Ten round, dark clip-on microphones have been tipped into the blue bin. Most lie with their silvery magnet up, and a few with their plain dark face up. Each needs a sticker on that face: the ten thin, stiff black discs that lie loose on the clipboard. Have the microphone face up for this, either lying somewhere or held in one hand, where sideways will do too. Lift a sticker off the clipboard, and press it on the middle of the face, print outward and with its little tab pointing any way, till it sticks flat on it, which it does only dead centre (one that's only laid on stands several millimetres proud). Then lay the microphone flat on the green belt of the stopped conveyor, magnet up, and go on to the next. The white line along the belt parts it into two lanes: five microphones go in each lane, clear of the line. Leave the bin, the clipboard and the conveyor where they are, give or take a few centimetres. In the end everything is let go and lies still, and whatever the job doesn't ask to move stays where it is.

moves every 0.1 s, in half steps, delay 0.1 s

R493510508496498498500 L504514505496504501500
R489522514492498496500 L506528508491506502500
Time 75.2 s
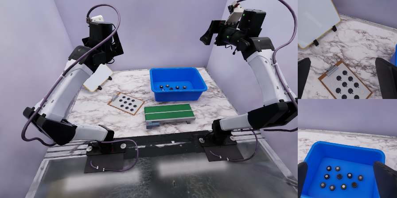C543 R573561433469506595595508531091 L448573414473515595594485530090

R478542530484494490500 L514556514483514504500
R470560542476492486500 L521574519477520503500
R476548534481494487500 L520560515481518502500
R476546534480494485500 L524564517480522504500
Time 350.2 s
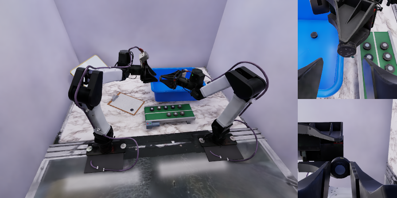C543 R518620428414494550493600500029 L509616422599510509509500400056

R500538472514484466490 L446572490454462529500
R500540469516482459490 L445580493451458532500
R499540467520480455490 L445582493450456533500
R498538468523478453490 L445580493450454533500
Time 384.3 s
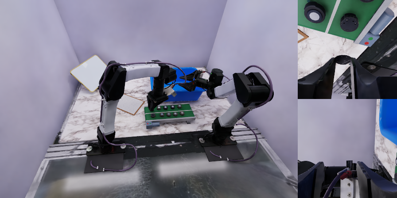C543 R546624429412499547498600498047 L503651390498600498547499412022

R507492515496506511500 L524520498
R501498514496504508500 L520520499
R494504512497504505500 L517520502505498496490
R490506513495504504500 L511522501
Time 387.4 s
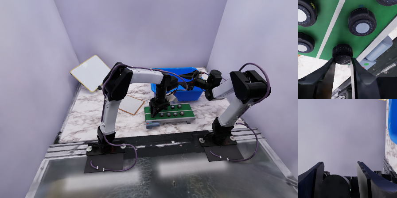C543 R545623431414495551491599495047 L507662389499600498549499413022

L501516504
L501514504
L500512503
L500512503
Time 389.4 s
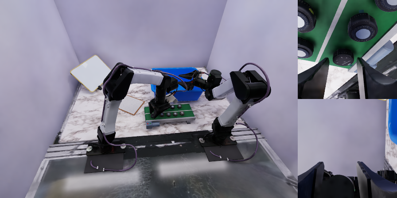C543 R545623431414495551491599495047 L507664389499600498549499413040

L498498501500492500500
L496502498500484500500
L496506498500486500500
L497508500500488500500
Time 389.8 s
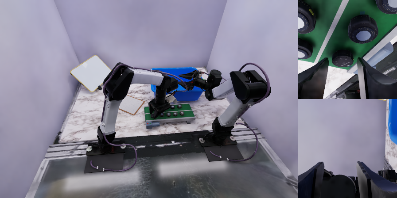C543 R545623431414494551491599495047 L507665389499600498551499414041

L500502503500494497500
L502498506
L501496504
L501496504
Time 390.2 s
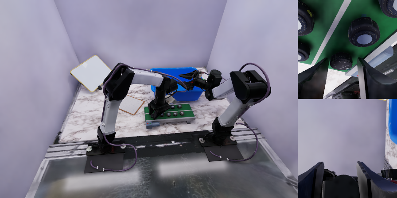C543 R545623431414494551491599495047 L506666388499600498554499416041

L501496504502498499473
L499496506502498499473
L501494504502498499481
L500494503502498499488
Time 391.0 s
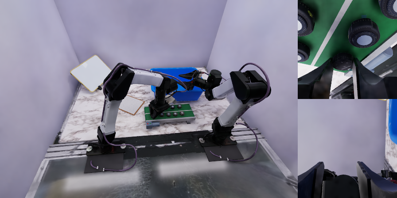C543 R545623431414494551491599495047 L507666388499600498554499416027

L499434506502502496490
L501406507504502492490
L501406507502504490490
L494404512508508478490
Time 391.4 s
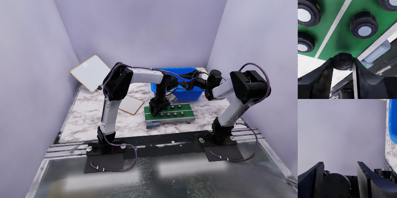C543 R545623431414494551491599495047 L507660390500600499555499417027

L489408519509514467490
L490414526512518457490
L494422531514522450490
L501438530517524448490
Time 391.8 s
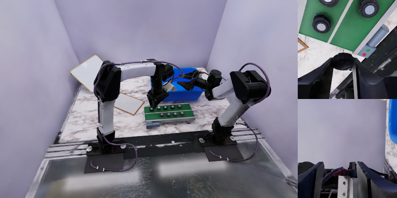C543 R545623431414494551491599495047 L506648394515599505554496416027

L510450531517526448490
L516452533519528444490
L523450538520528442490
L524448540522528438490
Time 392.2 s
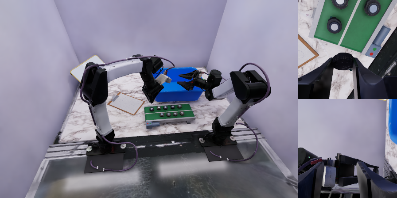C543 R545623431414494551491599495047 L503641399536593510547491412027

L527444540524530437490
L529444539525530436490
L530442537526532437490
R492500499 L530440537528532436490
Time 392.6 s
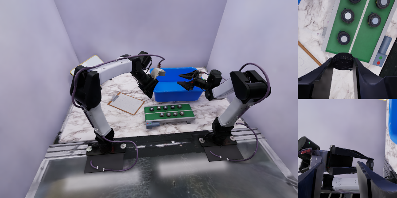C543 R545623431414494551491599495047 L502637405559580514539487409027

R483500498 L530436537530532435490
R472498497 L529434536530532435490
R466496499 L528430534531532434490
R464496503 L529426533532532435490
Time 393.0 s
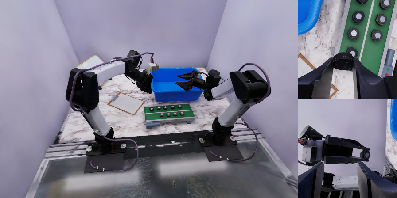C543 R541623429412494548491599495047 L502632412579559515529485405027

R464496506502506499500 L528424531534532434490
R464498509502506499500 L531424529534530437490
R465500511502508499500 L531426526534530437490
R465502511502508499500 L533432522530528445490
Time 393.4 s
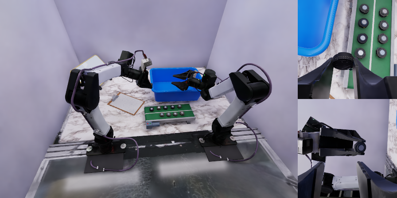C543 R535621428412494547491599495047 L503627417592538514520489403027

R465504511499508498500 L534438519525526451490
R467506514499508498500 L541450516521522462490
R473508514497508497500 L544464510517518473490
R479512515497508497500 L542472504513514481490
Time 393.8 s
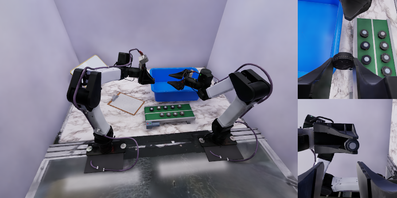C543 R528619427412492547490599497047 L507621422598516510511495401027

R485516517495508497500 L537478501511512486490
R489518514496508498500 L535484495508512488490
R490518516496508498500 L530490496507510492490
R490516513497506497500 L529496495503508495490
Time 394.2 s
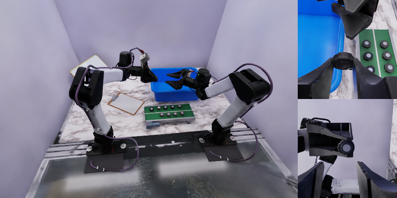C543 R526619427412493548490599497047 L511619423599511509509497400027

R489514512497506497500 L531498493503508497490
R490510510 L530498496503506497490
R493512511 L523498500506504498490
R496514511 L518496503506502498490
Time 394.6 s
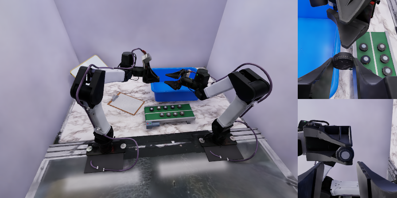C543 R524620427413493548490599496047 L514619422599510506507496400027

R499514511 L514492504506502498490
R499512511 L511494504506502498490
R499512511 L511494501506502498490
R499512508 L513494503506502498490
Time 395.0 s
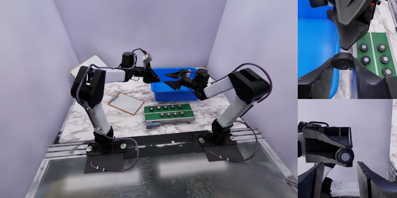C543 R524620428413494549491599496047 L514620422599510506507497400027

R499510506 L510494502506502498490
R500506503 L507496502
L503494503
L501494502
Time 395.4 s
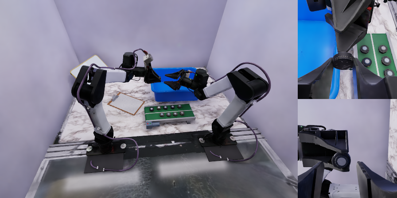C543 R524621429414495550492600496047 L516620422599510506506498400027

L500494500
L500496500
hold
hold
L500496500
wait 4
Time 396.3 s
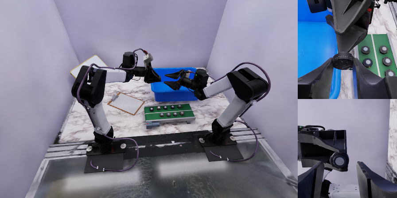C543 R524621429414495551492600496047 L516619422599509506506499400027

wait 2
R489498499
R480496498
R480496498
R483492504
R485494507
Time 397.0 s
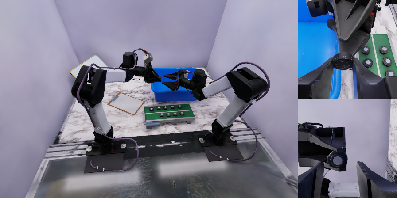C543 R521621428413495549492600495047 L516619422599509506506499400027

R483496508
R484498505
R485498507
R486498509
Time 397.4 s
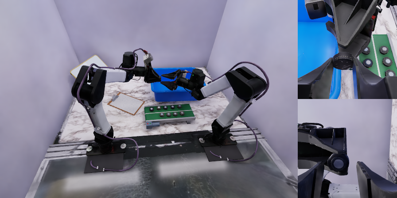C543 R519621428413495549491600496047 L516619422599509506506499400027

R491498508
R495500507
R501500507
R501500507
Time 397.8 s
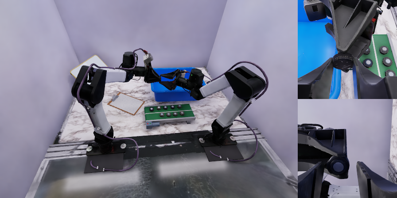C543 R517620428413495549491600496047 L516619422599509506506499400027

R501500504
R501500504
R501500504
hold
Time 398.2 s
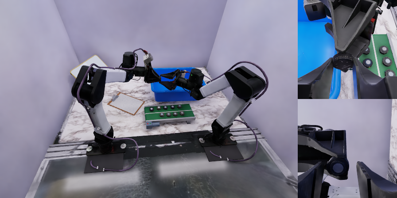C543 R517621428414495550492600496047 L516619422599509506506499400027

R500498503500500500469
R500498500500500500469
R500500500500500500477
R502504499499500498488
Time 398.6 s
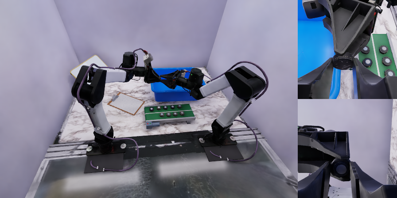C543 R517620429414494550491600496029 L516619422599510506506498400027

R502504499499500498488
R502504499499500498488
R502504499
R502504499
R502504499
R502504499
hold
R500504500
R500504500
hold
R500504500
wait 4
L502498499500502500529
L503498500500502500529
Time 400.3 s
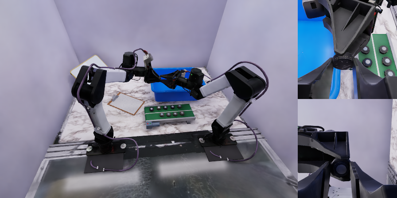C543 R517620429414495550492600496029 L516619422599509506506498400028

R502502499 L500498500500502500525
R502490499504500505490 L494502499
R507484499505498506490 L490508498
R510484500505498506490 L486508499
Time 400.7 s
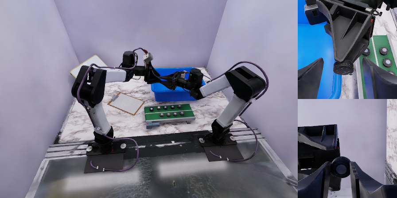C543 R517623429414499550495600493029 L516618422600508505505500400055

R514486499505498506490 L479508499
R517488499505500506490 L475508497
R512492493508496501490 L465506498495496504500
R506496485511492494490 L456510497494496502500
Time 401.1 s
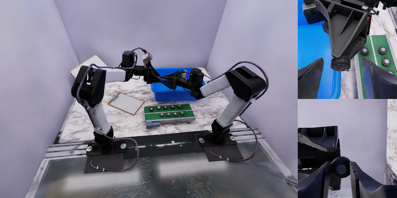C543 R518622429414498551494600494029 L515617422600508504504501400055

R498500476516488487490 L448522496491494508500
R496506470519486479490 L445534496487492513500
R492510465524482470490 L445552496482488519500
R487514459527478463490 L445562496478486523500
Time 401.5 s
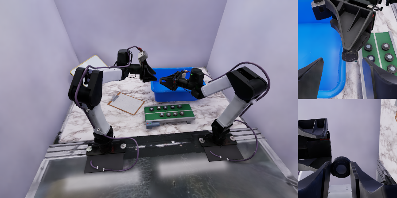C543 R518624427412502547501600499029 L509615423599508507507504400055

R484516459530476458490 L445564498477484526500
R482518458532474456490 L446562503477480529500
R481524454530474455490 L445560506480478529500
R481530454529474453490 L446558503481478531500
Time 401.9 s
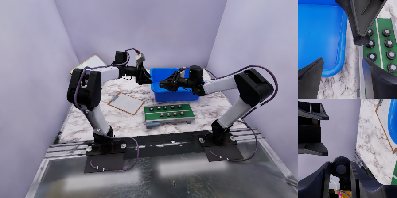C543 R516627422410514540520597512029 L502621423598518512512499401055

R483530454529474453490 L444560504481478531484
R486528457531476452490 L444560504480478532484
R490528462531478452490 L446560503481478531488
R491528464531478452490 L444560501480478532500
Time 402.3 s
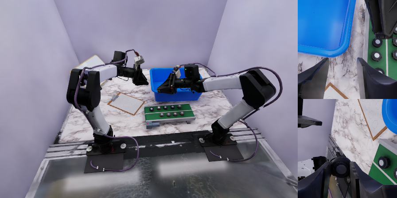C543 R513632415410530531539588528029 L496626424594530519521496402040

R492528465532480454490 L444562501480478532500
R494528467532480454490 L444560501480476532500
R494530467532480454490 L444560501481476531500
R495528471531480452490 L444562501480476532500
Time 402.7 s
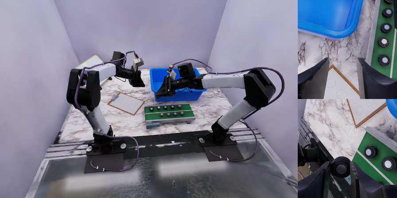C543 R510636408415546525552573544029 L491631425587542525530495405039

R494530474531482452490 L442562501480478532500
R493536475529482450490 L442560501480478532500
R495542475529484450490 L442560501480478532500
R495540475529484450490 L443564500478478530500
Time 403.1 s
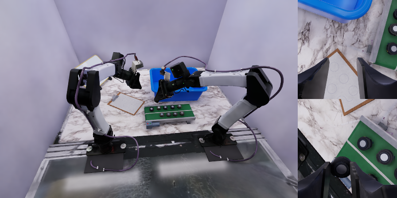C543 R507640402423560523560553560029 L485636427579553531539496408039

R497538477529484450490 L443568500477478532500
R495534481531484452490 L442570501477478532500
R496536483529484453490 L440568499477476532500
R497538484529486456490 L440566499477476532500
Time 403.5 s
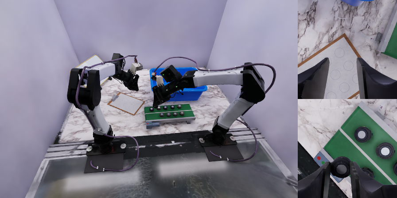C543 R505646395436573523561530573029 L480642428570563535547496412039

R500534487525490461490 L442562498478478530500
R499528493523492468490 L441564497478478530500
R500530497518496475490 L445560496477478529500
R498532501516498482490 L448554493479480525500
